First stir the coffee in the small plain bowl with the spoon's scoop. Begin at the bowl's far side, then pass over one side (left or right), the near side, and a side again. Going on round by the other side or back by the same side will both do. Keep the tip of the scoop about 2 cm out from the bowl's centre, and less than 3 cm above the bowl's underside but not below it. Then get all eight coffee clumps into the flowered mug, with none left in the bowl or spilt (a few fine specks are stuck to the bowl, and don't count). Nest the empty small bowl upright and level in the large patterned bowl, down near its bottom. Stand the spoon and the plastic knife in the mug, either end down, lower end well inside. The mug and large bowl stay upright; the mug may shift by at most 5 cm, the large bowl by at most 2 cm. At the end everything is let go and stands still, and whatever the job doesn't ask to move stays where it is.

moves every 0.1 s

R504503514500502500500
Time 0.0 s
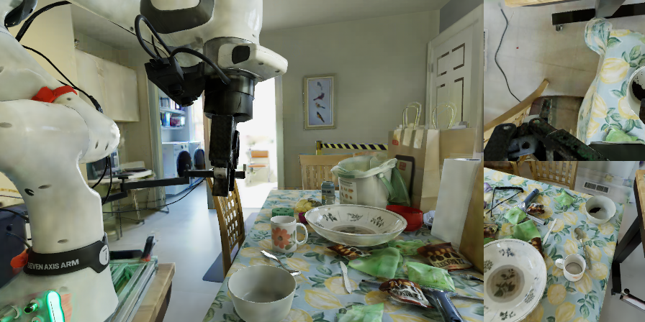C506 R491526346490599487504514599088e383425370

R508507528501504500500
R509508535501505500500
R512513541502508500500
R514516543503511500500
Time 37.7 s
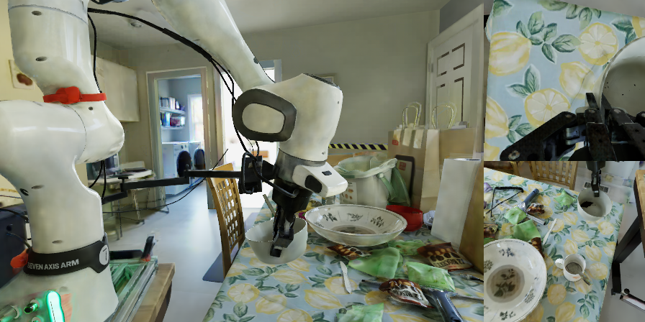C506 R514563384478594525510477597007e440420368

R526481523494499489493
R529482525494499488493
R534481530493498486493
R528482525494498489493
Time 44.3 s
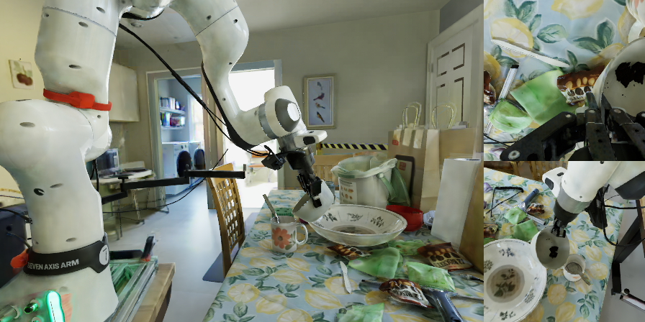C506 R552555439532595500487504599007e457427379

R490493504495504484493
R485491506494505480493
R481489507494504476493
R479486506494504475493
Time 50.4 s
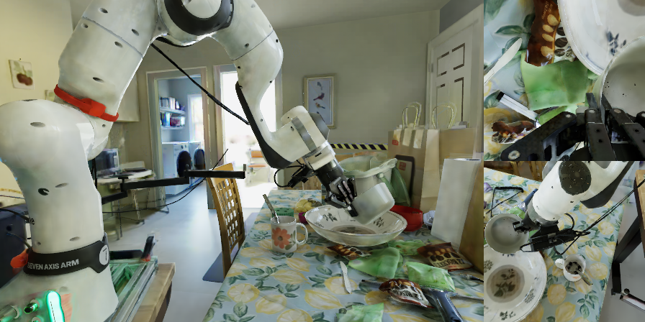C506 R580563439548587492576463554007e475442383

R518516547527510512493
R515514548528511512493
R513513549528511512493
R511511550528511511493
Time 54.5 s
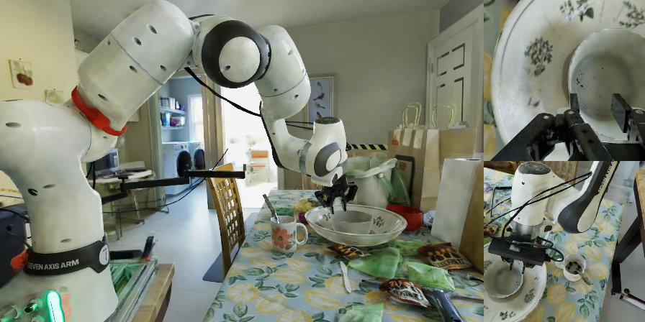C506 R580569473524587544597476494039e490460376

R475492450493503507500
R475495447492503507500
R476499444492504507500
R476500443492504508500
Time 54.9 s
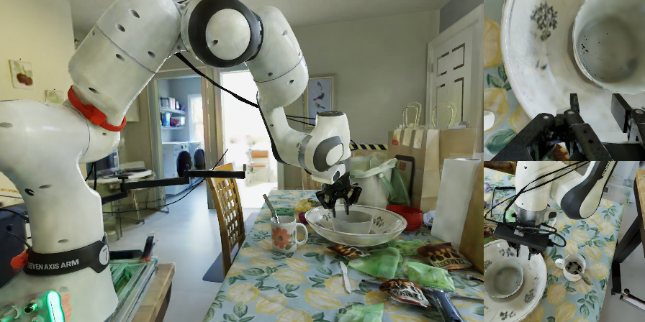C506 R577569459521590538598481491039e487454371

R476502443491504508500
R476504444491504508495
R476506445491504507495
R476507445491505507500
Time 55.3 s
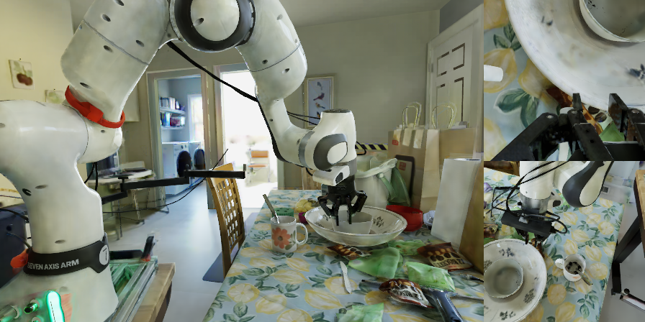C506 R573571445516594531598487487034e484449367

R476508445491505507500
R477509445491505507500
R477509446491505507500
R476510447491504507500
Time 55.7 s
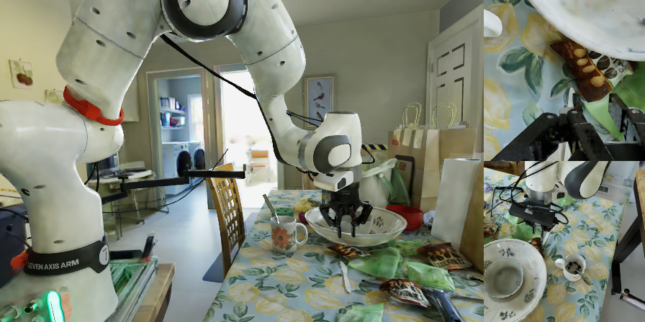C506 R570576430512596523598492483034e482446364

R476511448491504507500
R476511449492504507500
R476512451492504507500
R477512455493504506500
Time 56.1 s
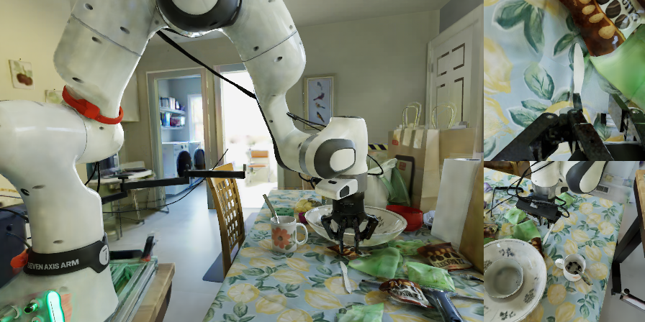C506 R566581416508598516598496478034e481445363

R478510462494503506500
R479508468495502505500
R482505475496502504500
R484504480497501503500
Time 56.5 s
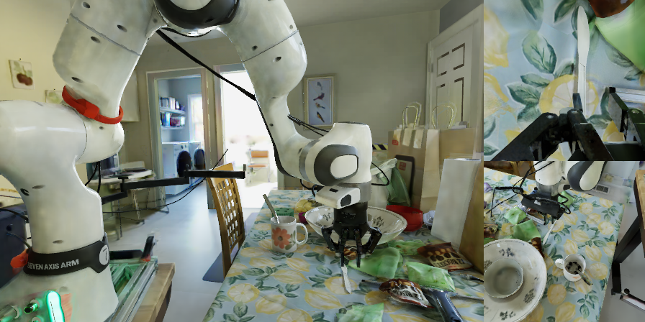C506 R564585408505599513597498475034e480445362

R485504484497500503500
R486504486497500502500
R487504488498500502500
R488504489
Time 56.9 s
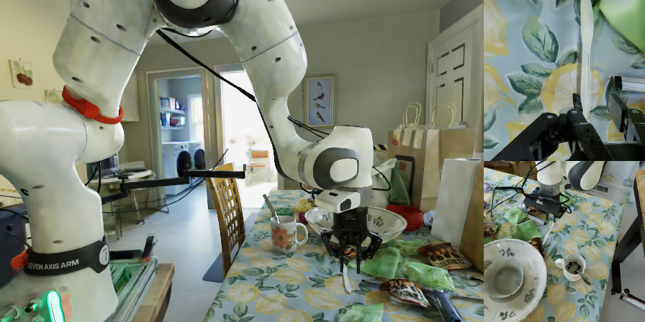C506 R562587405504599512597500474034e480445361

R489505490
R490505490
R491504492
R492502495
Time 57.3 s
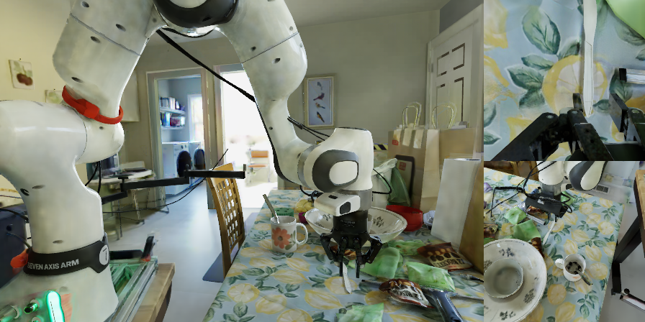C506 R561588403503599511596500474034e481445361

R493501497
R494501497
R494500497
R494500497
R495500497
R496499498
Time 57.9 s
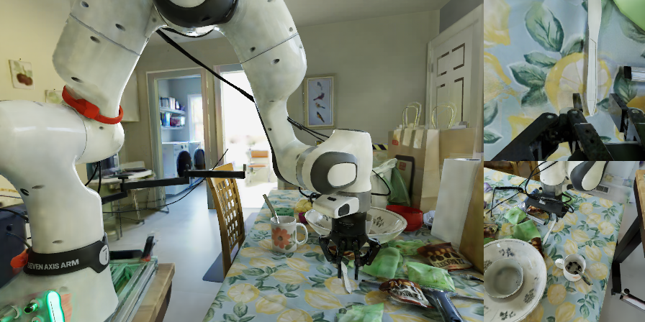C506 R560589402502599511597501474034e480445361

R498498499
R499497500
R499497500
R500497500
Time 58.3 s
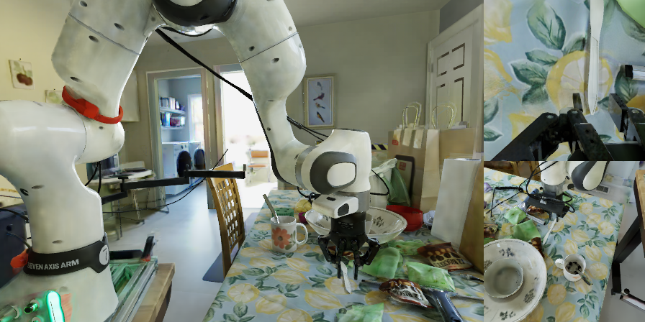C506 R559589402503599511597500475034e480445360

hold
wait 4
R501505499
R502510499
R503514499
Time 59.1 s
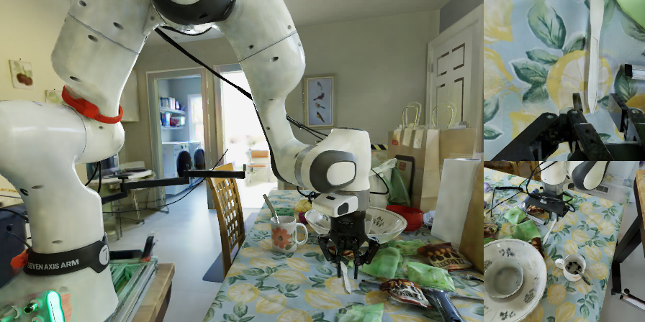C506 R559589402503599511597500476034e480445360

R504519499
R505520499
R506522500
R507522501
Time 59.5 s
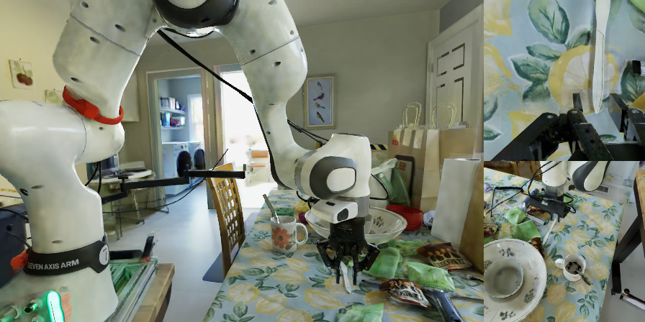C506 R558592401502599511597501476034e481446360

R508521502
R509518504
R510516504
R511514505
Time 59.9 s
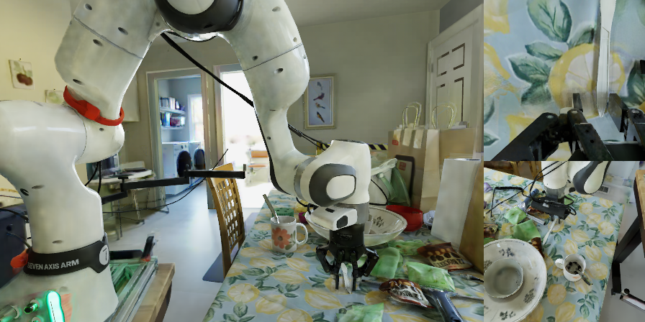C506 R558595401502599511597501476034e483448359

R511514504
R511514504
R510514504
R510515504
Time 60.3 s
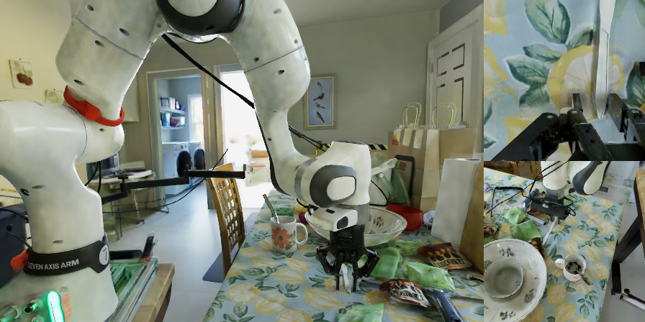C506 R558595401502599511597501475034e483448360

R509516504
R509516503
R509516503
R509516503499500500466
R509516503499500500466
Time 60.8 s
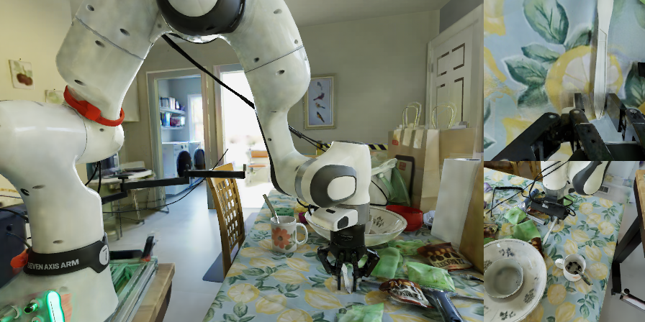C506 R559595401503599511597500476026e483449360

R508517504499500500469
R503517505500500501479
R502517503500501501488
R500514502501501501489e509513501
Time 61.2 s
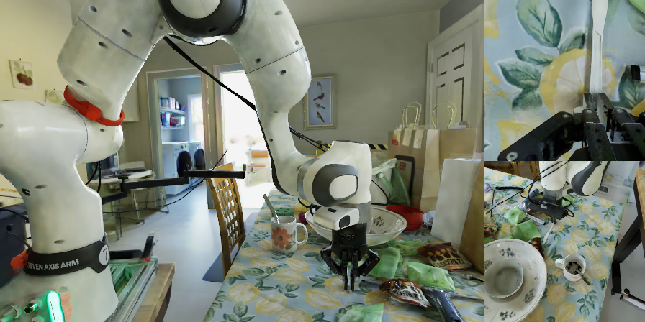C506 R560595401503599509597499476011e483448361

R500514502501500501489
R500514502
R500514502
R500514502
R500514502
R500514502
R500512502
R500510501
R500508501
R500500500500500500490
hold
R500499500
R499498500
R499497500
R499497500
R499497500
R499497500
R499497500
R499497500
R499497500
R499497500
R499497500
R499497500
R499484500499499499490
R499470500498497499490
R499455502494491496490
R499440503490485493490
R495433505486480491490
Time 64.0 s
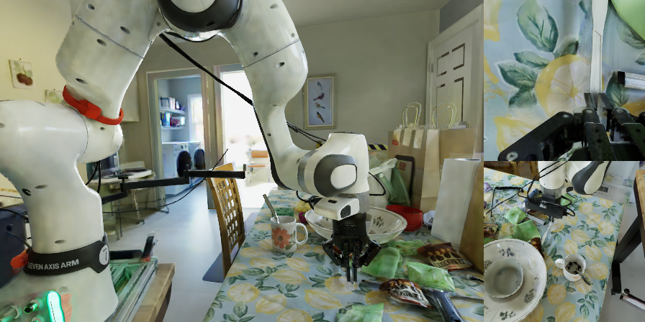C506 R563589403508600506598494483011e481445364

R490431506484477490490
R485434507482477490490
R484439505482477490490
R484443505482478490490
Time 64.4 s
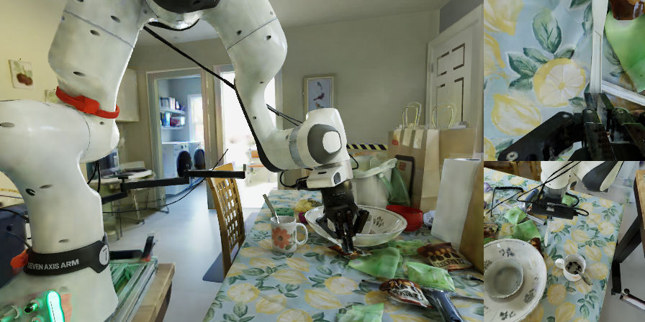C506 R563574410519598495598482509011e472437370

R484446505482479489490
R484448506482480489490
R484450507482480489490
R485451508483480489490
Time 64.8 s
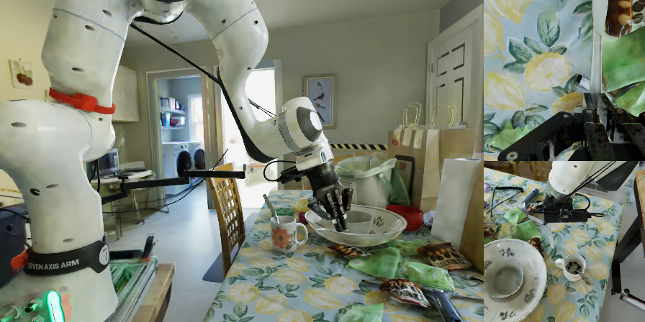C506 R561563416532594486590475535011e464431375

R485452508483480489490
R485454509483480488490
R485455509482480488490
R485456511482480488490
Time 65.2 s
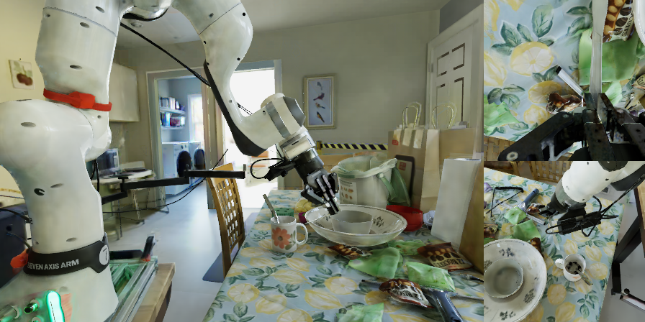C506 R559554424545587482576472558011e457427378

R484457512483481488490
R484457514483481487490
R484458515483480487490
R483459517483480487490
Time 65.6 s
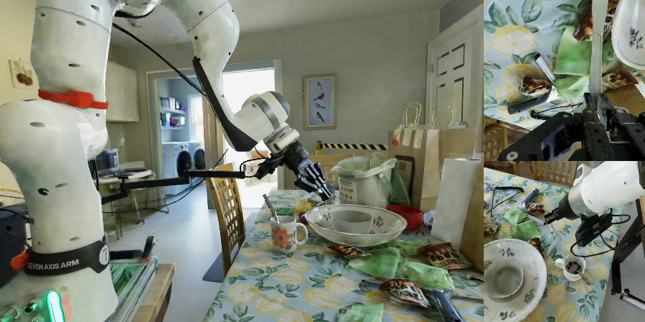C506 R557546432559579482558474577011e452425380

R483460518483480487490
R482462519482480487490
R482463520482480486490
R480466523482480486490
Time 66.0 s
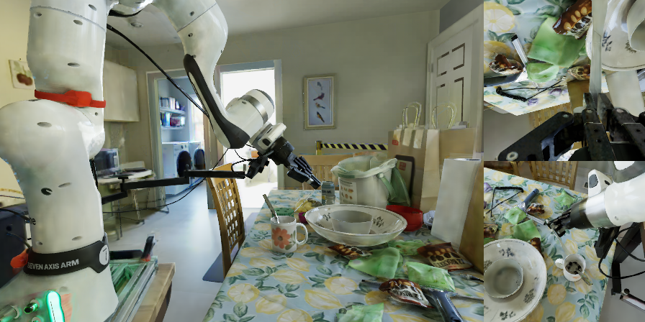C506 R553540443571569486536481591011e447424382

R480468523483481487490
R484472513487487489490
R486477510488488490490
R488480507488490491490
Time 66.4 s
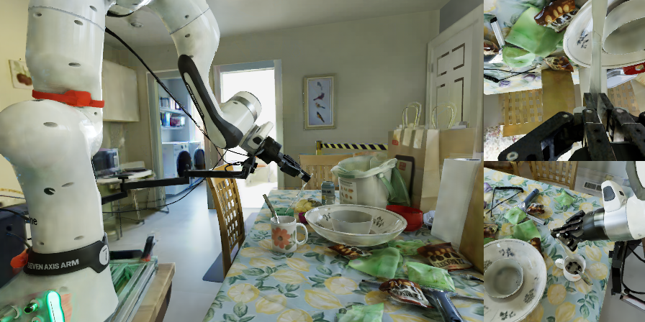C506 R548537452578561492519488597011e445423384

R488483507489490491490
R489484506490491492490
R492485502492494493490
R495489498493497494490
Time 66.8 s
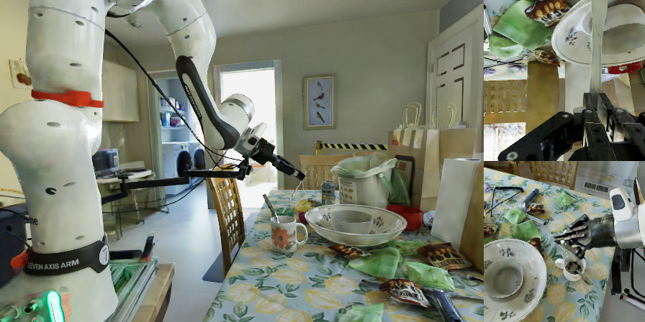C506 R545536456582557496510493599011e444423385

R496492496494498495490
R497495496494498495490
R497496496495499496490
R497496496496499496490
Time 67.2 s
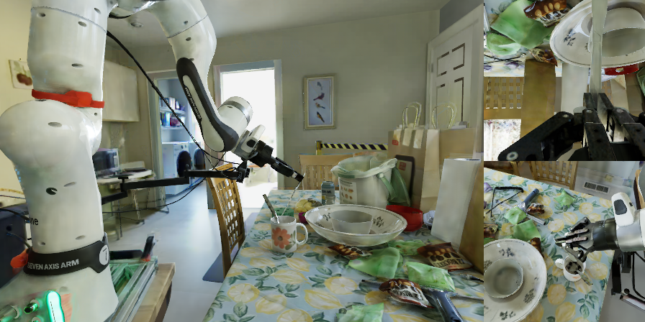C506 R544538457583556497507496600011e445424386

R497496497496499496490
R498493497497499495490
R499491495497500495490
R500489494498501496490
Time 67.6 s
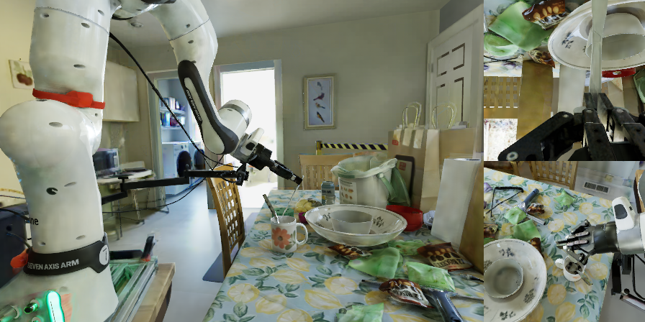C506 R544540458583556497505497600011e446424386

R500487494498501496490
R500486494498501496490
R500486494498501496490
R500487494498501497490
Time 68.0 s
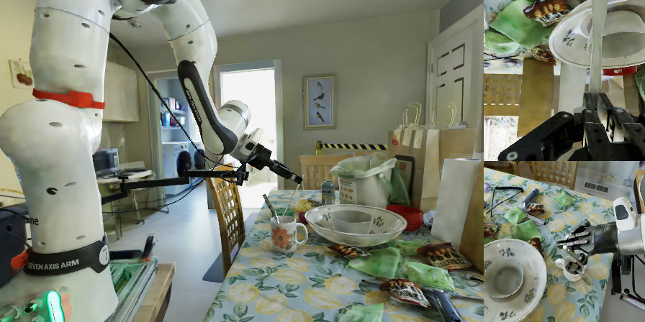C506 R544539458584554496506498600011e446424387

R499489494
R499492494
R499496494
R499499494
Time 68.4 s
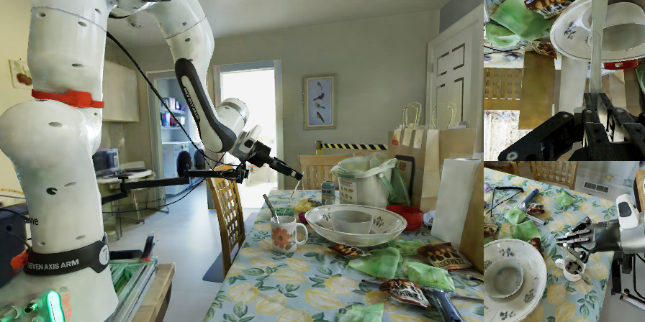C506 R544536457585552496506499600011e444423386

R499501496
R499502498
R499502501
R500502501
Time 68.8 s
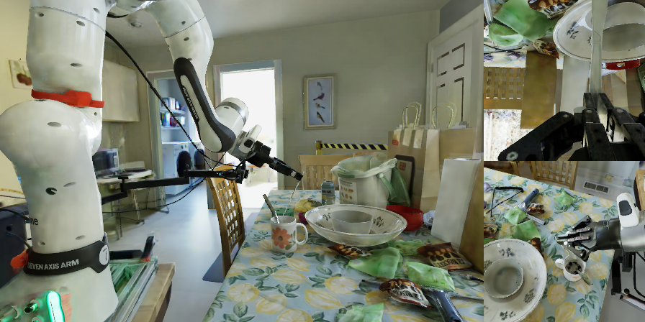C506 R544536456585552495506499600011e444423386

R500501501
hold
hold
R500501502
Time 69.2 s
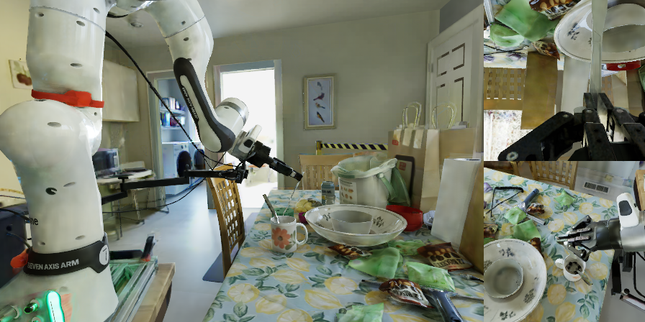C506 R544537456585553495506500600011e444423386

R501501502
R501500502
R501500502
R501500502
R501500502
R501500502
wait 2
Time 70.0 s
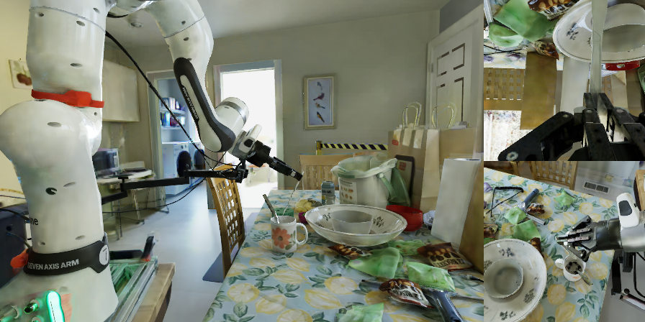C506 R544537457585553495506499600011e444423386

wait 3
R501513501
R501524501
R501534501
R502539502
R503541502502500497490
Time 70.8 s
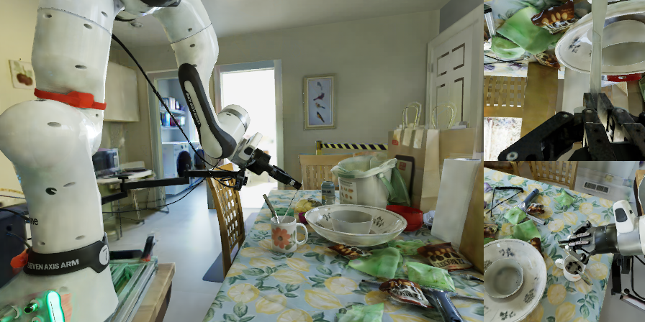C506 R543545456583555495506501600011e449426387

R504540503502500497490
R504535504502500496490
R504530505502500496490
R504518506502499496490
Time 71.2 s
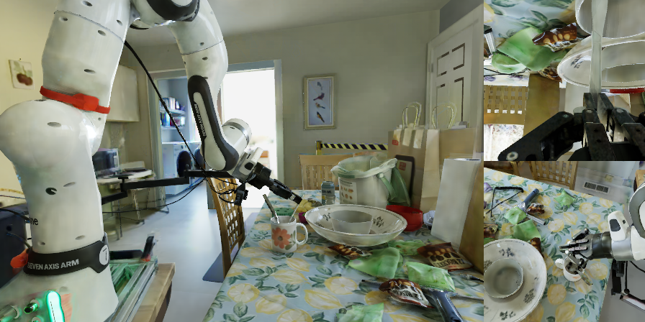C506 R543556455583556494507501600011e456430390

R504509507502499496490
R504502507502499496490
R504498506502499495490
R503498505502499495528
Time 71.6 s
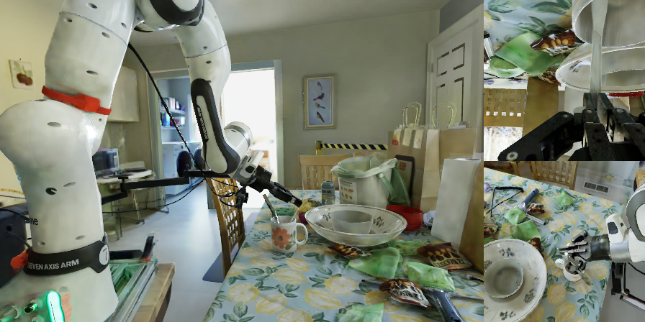C506 R543557456583556495506500600011e458431391

R503498504502499495528
R502500503501500496527
R501501502501500498519
R500501501500500499509
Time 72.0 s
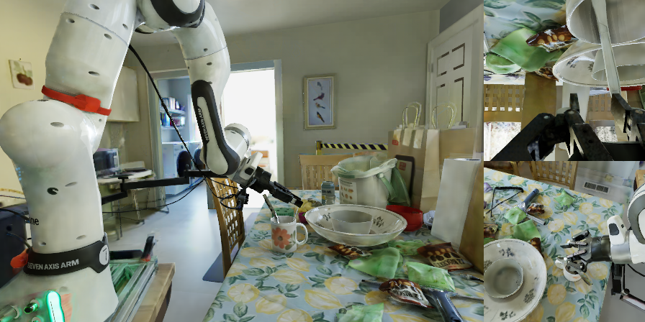C506 R543557457585553496506499600039e458431392

hold
hold
hold
hold
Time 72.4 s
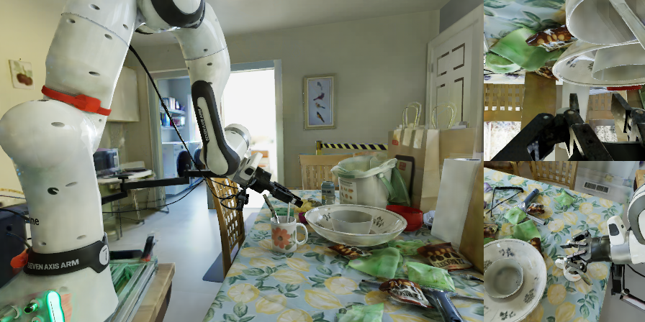C506 R544557457585553496506499600039e458431392

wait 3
R490492500
R480484501
R472468501500500500510
R465453498500501500510
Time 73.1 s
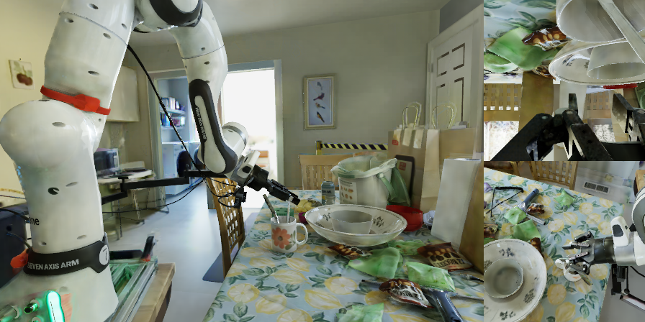C506 R541554459585552497506498600046e455430391

R468439494499501500540
R472430491498500501538
R480446488498500501536
R485466487498500501527
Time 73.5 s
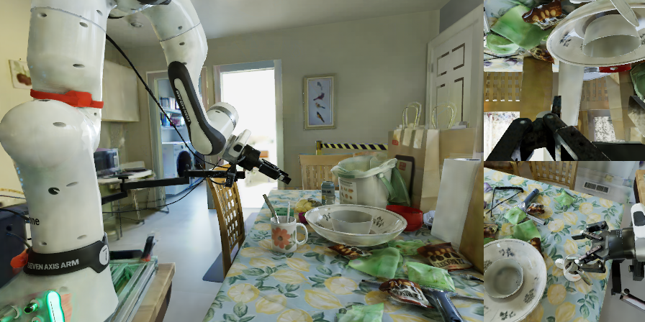C506 R536537460586551497506497600074e442423387

R488486486498500501518
R489499488498500503509
R490503490498500503500
R492502492498500503500
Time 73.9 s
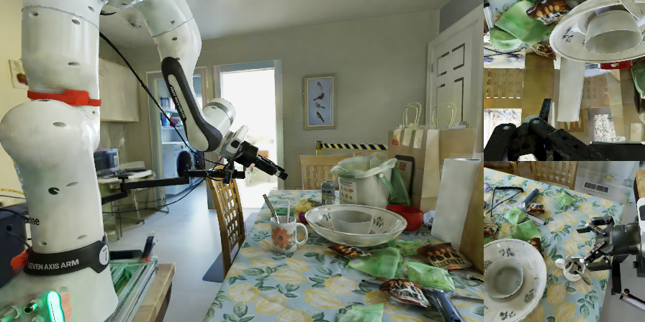C506 R534536459586551496506498600088e439422386

R494499493
R496497495
R498496497
R499498499
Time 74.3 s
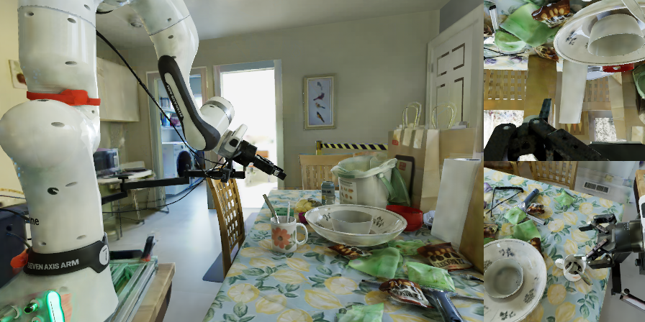C506 R533535457585553496506499600088e437421385

hold
hold
hold
hold
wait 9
